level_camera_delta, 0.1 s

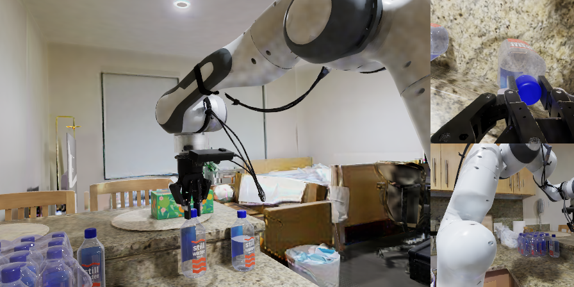R -70 180 789, 2 100 0, -71 1 -70, 29. Camera 381, 0 -2 100, 100 3 0

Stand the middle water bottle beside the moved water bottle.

R524501530500500503471
